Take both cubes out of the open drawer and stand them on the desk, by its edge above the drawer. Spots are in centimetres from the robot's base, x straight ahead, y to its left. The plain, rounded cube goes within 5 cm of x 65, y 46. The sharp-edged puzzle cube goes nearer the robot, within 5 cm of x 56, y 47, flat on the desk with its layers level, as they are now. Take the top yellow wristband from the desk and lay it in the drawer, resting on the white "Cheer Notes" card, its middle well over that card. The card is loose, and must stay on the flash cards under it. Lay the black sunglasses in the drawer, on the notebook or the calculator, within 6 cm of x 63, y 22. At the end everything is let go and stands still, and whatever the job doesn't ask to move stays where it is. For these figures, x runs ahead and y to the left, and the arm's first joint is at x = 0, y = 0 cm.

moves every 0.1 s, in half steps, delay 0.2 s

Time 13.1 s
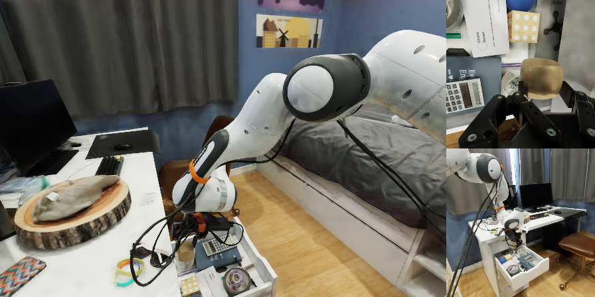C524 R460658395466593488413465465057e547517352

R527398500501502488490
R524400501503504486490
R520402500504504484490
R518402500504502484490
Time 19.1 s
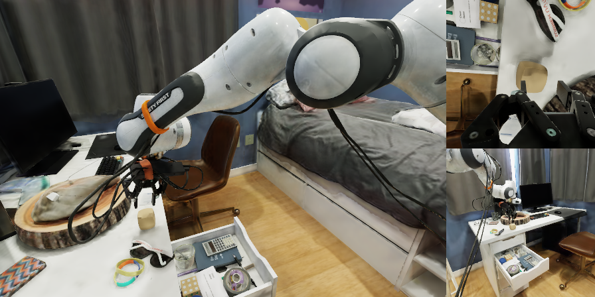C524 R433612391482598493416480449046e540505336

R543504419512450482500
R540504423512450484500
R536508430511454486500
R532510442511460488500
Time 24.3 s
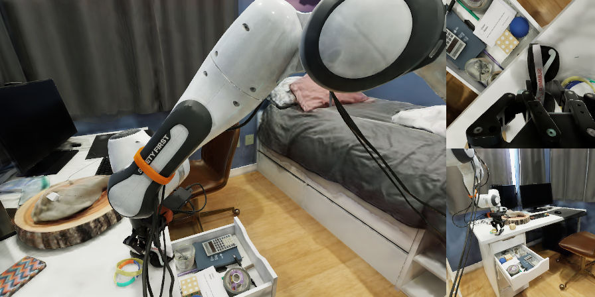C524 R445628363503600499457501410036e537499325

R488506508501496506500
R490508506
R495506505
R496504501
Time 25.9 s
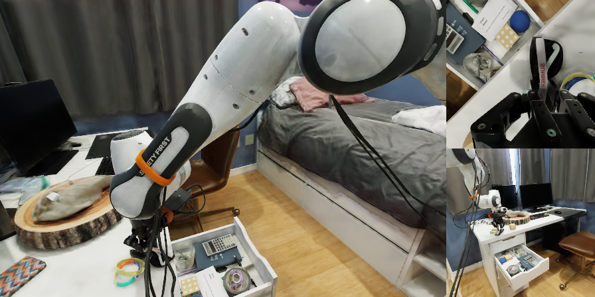C524 R443629364500600500459500409019e537500326

R502500498500500498486
R502500498500500498486
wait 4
R502488500
R502476500
R502456502
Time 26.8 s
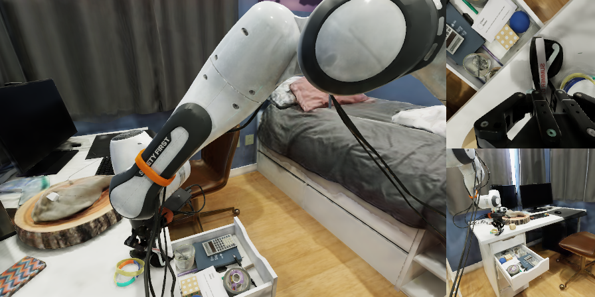C524 R444629364500600500459500409014e537500326

R502438502
R503420503
R506410501
R508430500
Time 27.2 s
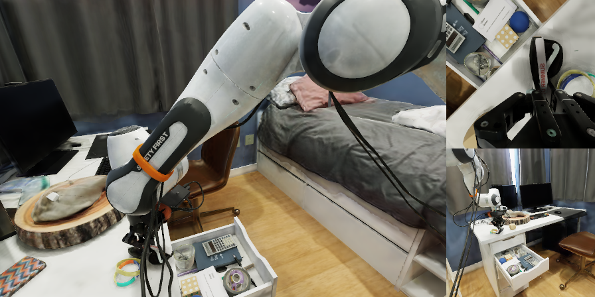C524 R443626364500600500459500409014e538498326

R511454498
R513478497
R515492497
R513496497
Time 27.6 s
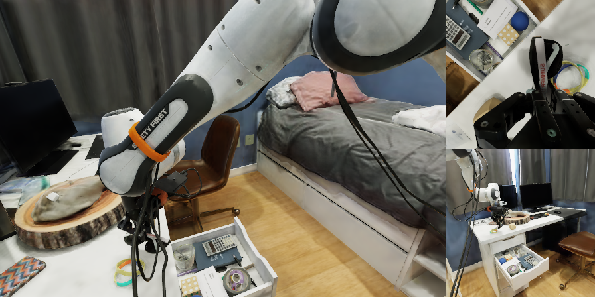C524 R442616365500600500459500409014e540494325

R511494498
R506492499
R502492502
R500494502
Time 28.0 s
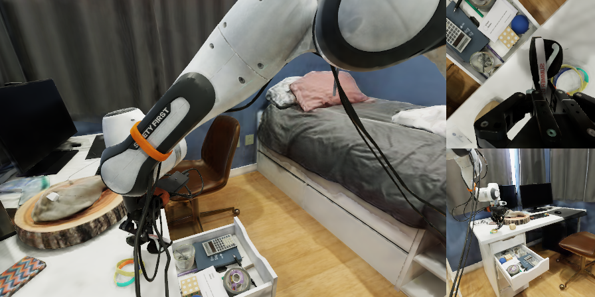C524 R444616364501600500459500409014e541493325

R497498503
R497502503
R497504503
R497504503
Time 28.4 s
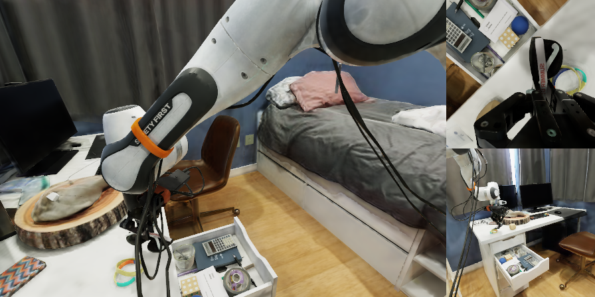C524 R444615364501600500459500409014e541492324

R495504503
R495504503
R495504503
R496504501
R498504502
R498504502
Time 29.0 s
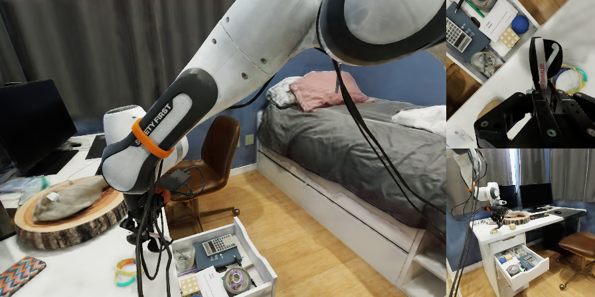C524 R444615364501600500459500409014e541492324

R510502519500496500490
R525502536500490500490
R541502554500486502490
R554498568498482502490
R562494571498478502490
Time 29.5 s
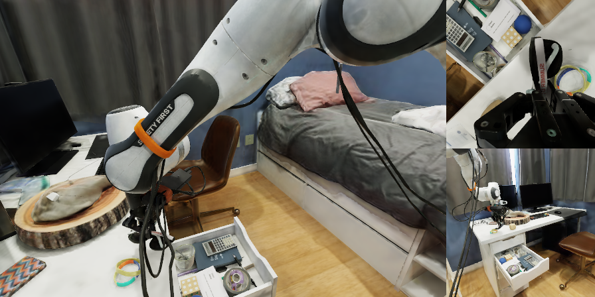C524 R445616367500600501460501408014e542492325

R564488570498478500490
R564484564498476500490
R563484559498476502490
R559490556498476502490
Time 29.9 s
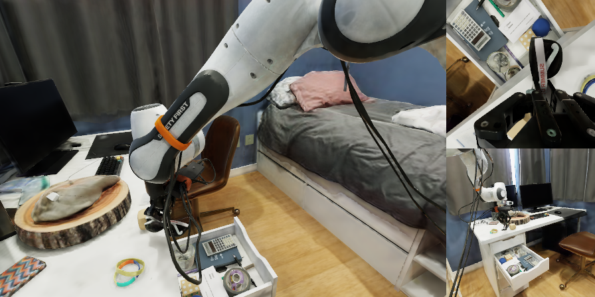C524 R454617379501600501467501406014e545491330

R559496556496476501490
R558506554496476501490
R556514554496476501490
R552526553497476503490
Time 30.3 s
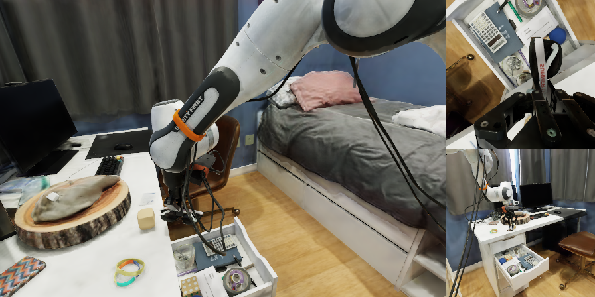C524 R463617390501600501476502403014e549490335

R546536549497476503490
R541550546497478503490
R535560545498480502490
R528570541498480502490
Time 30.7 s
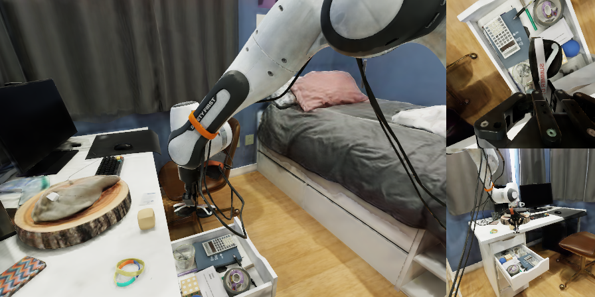C524 R472621400501600501486501401014e552490339

R522576538497482503490
R514582536495482503490
R510584537497484503490
R506586538497484503490
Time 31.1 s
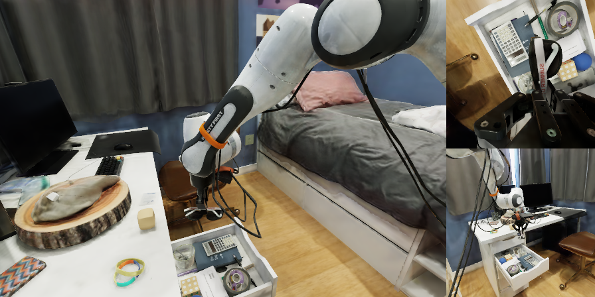C524 R480631406502600501493501400014e552495344

R504588538497486503490
R502588537497486503490
R501588539497486503490
R501588539497486505490
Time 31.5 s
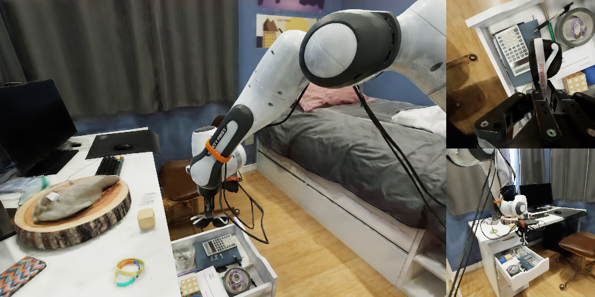C524 R484643410502600501499501400014e551503350

R501590539497486505490
R499592539497488505490
R498594536499488504490
R494592534499490504490
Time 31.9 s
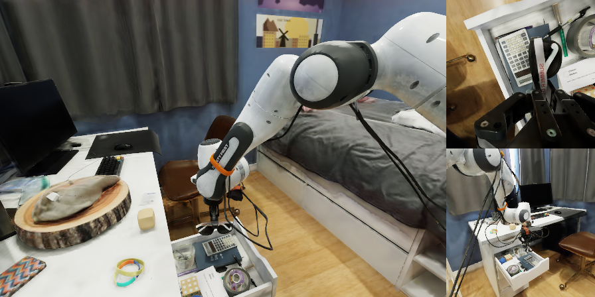C524 R488656415502600500504500400014e551513354

R491586529499490506490
R488572524499492506490
R485560521499494506490
R484550517499496504490
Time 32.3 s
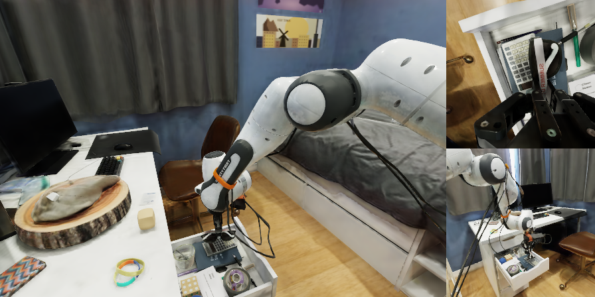C524 R490669418502600500508500400014e550523357

R482542514499496504490
R483536513499496504490
R485530513497496503490
R485526511497496503490
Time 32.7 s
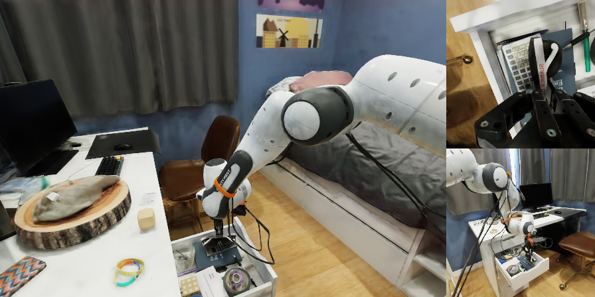C524 R490676419502600501509501400014e550530358

R486524509497496503490
R488524508
R488524506
R488520506
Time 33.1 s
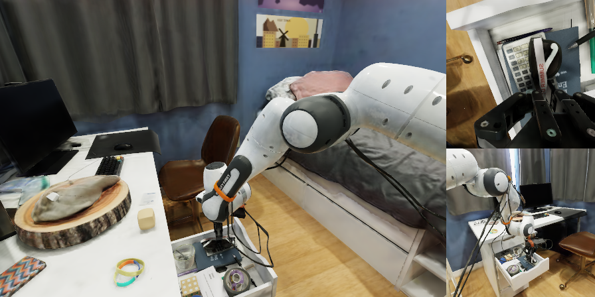C524 R490679420502600501509501400014e550534359

R488514506
R488508506
R489506504
R491504504
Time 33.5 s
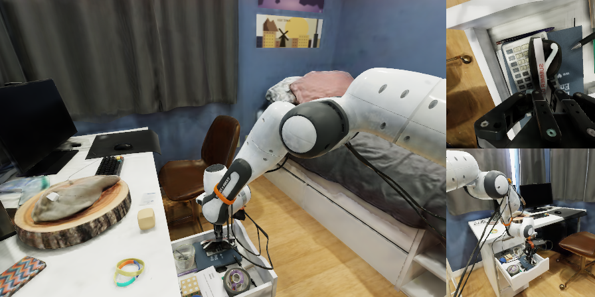C524 R490681420502600501509501400014e550536359

R493504503
R498504502
hold
hold
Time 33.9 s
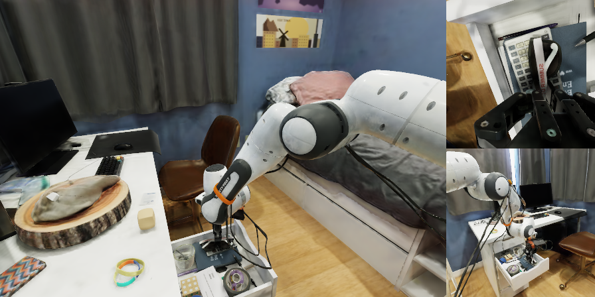C524 R488681421500600501510501401014e550537359

R501500496
R501498496
R501498496
hold
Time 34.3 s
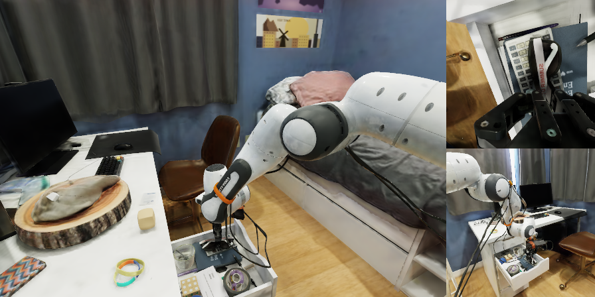C524 R488682421500600500511500401014e551538359

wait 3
R500498498500500500523
R500498498500500500523
R500498498500500500522
R500498498500500500514
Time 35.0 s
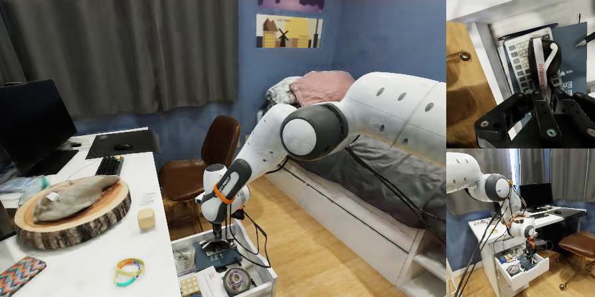C524 R488682421500600500511500401018e551538359

R500498498500500500505
hold
hold
hold
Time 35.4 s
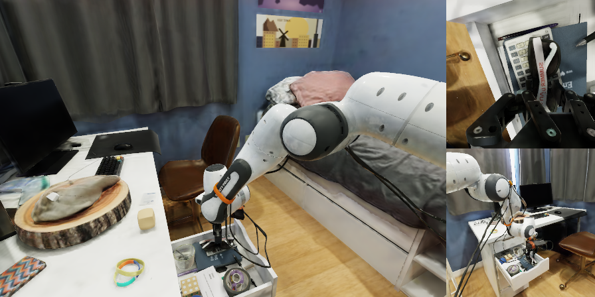C524 R488682421500600500511500401036e551538359

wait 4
R502478498
R502456498
R498434491500508502500
R494418480498516502500
R488426462495530503532
R486440446493542503532
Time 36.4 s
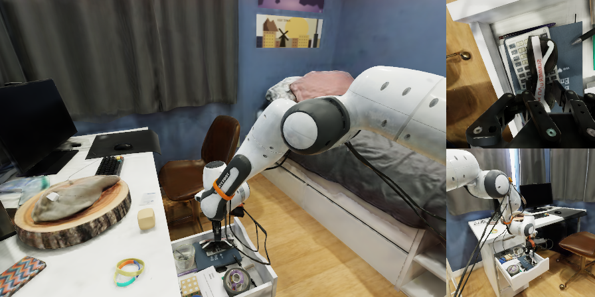C524 R488677420500600499510499400037e551534359

R484460435493548503529
R482476432493552503520
R482488434493552505511
R480494442495554505500
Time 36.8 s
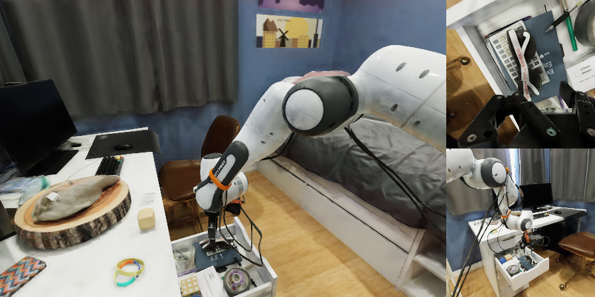C524 R484669414498600496491495401062e549524357

R481496447497554505500
R479498448497554505500
R477496450497554505500
R477496450497554505500
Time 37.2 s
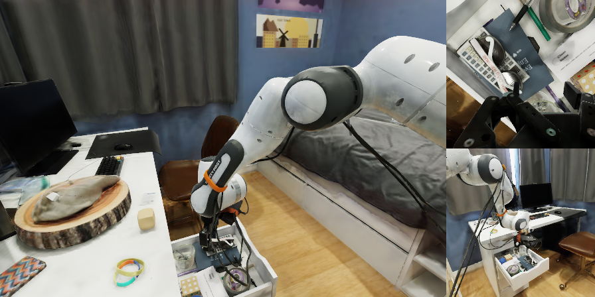C524 R481668403495599492466490406068e547521354

R475496449497554505500
R475496449497554505500
R475498449497554505500
R475498449497554505500
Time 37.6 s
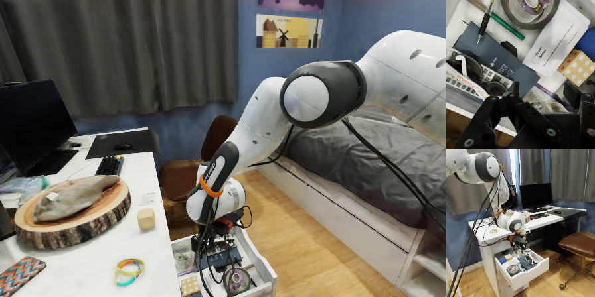C524 R478668395491599490444486419068e545519351

R473500449497554505500
R473502449496554507500
R472506451497552505500
R475510455497548505500
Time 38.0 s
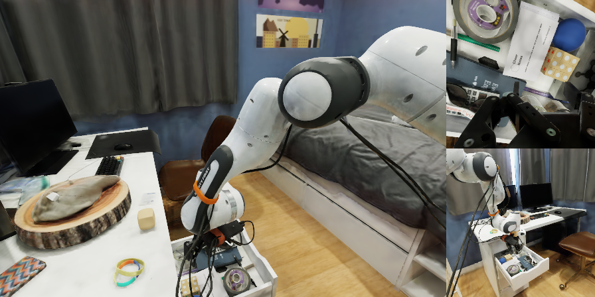C524 R474669386486598489425482436068e542517347

R479510467499540504500
R480514479501530504500
R482518488501524504500
R484522496501518504500
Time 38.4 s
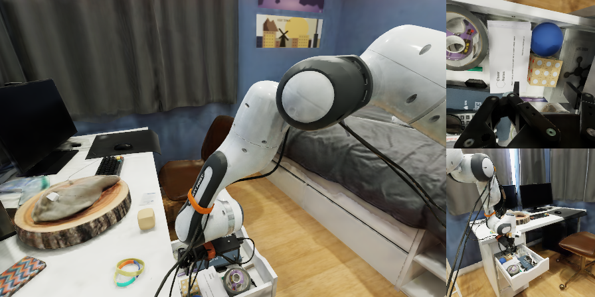C524 R471671378482598490414479454068e540517344

R484526500501516504500
R484528500503514503500
R481528502503514503500
R477528501503514505500
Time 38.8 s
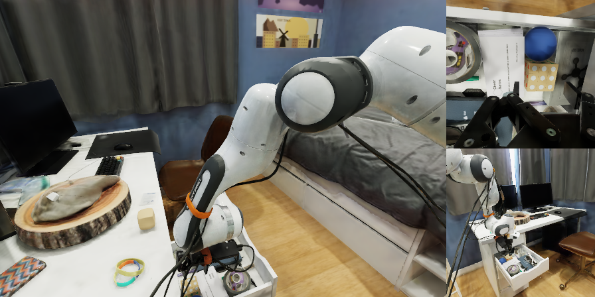C524 R470672375481598490411479461068e539518343

R477526503503512505500
R477522509503510505500
R479518512503508505500
R478516514505506505500
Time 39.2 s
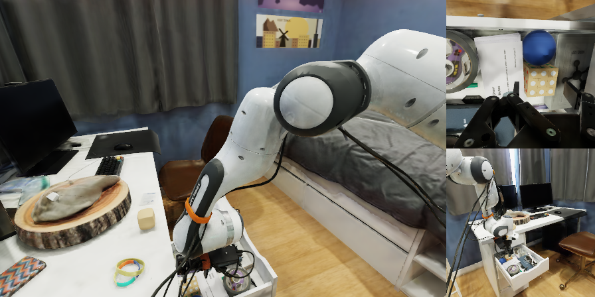C524 R470674374481598490409479464068e538519343

R478514514505506505500
R480514514503506503500
R483514511503504503500
R488512508
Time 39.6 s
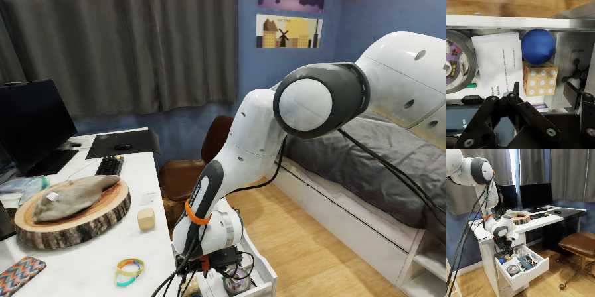C524 R469674374480598491409478465068e538520343

R493508505
R498502502
hold
R502496500
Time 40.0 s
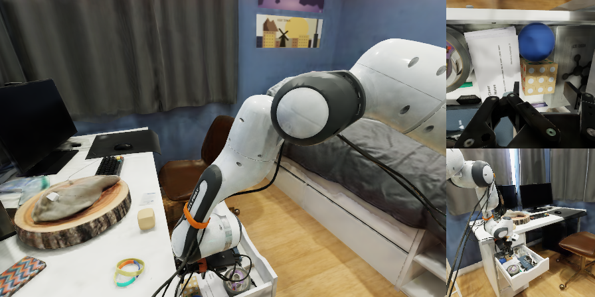C524 R467676375479597492409477466068e537523343

R502496500
R504496499
R504496499
R504496499
R504496499
R504496499
R504496499
R498510498
R497522495
R495524495498502500500
R493532496
R490536498
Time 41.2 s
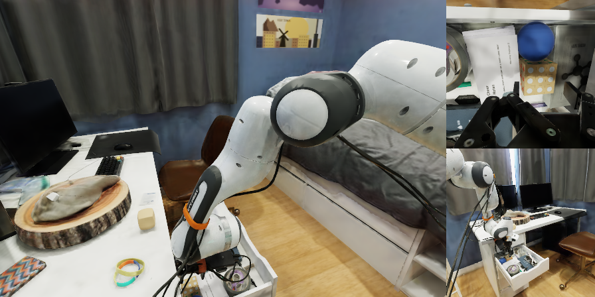C524 R467677375479597493409478466068e537523343

R488536499
R487530501
R485530501
R485528503
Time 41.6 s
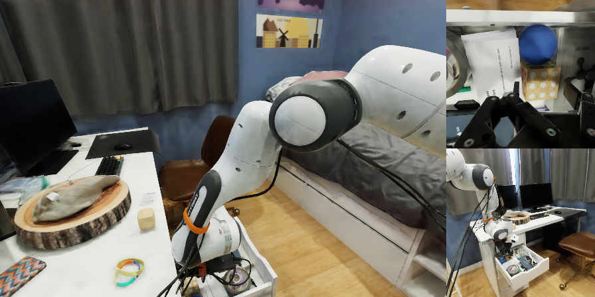C524 R467680374479598492408478467068e537525343

R485530501
R485532501
R487528501
R489522502
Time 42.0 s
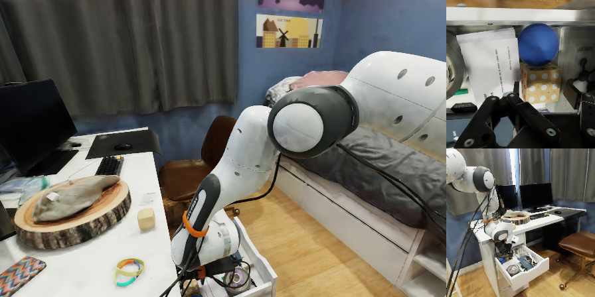C524 R467682374479597492408478467068e536528342

R491518502
R491514502
R491512502
R493512503
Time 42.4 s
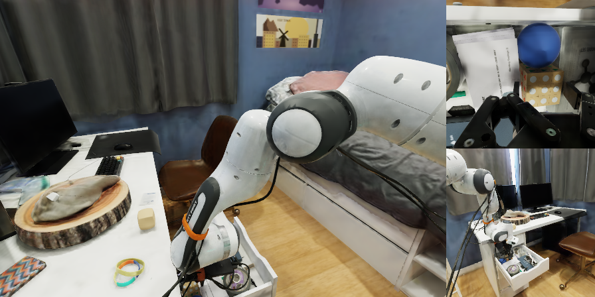C524 R466683374479597492408478467068e536530342

R493512503
R496510501
R498506500
hold
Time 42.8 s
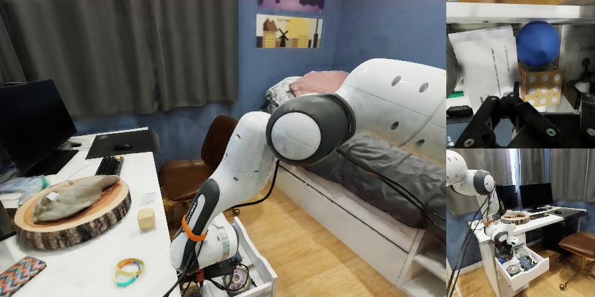C524 R465684374479597492408477467068e536531342

hold
hold
hold
R502498498
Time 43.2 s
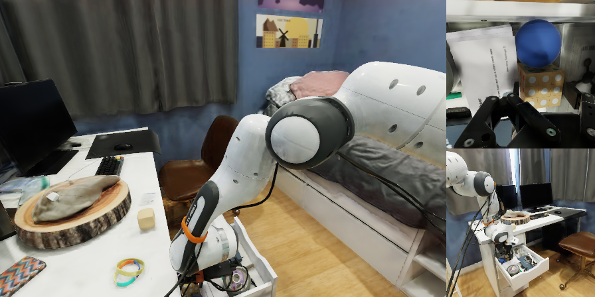C524 R465685374478597492408477467068e536532342

R502498498
R502498498
R502498498
R502498498
R502498498
R502498498500500498460
R502496500500500498460
R502496500500500498460
R504498501500500500460
R502498502500500500460
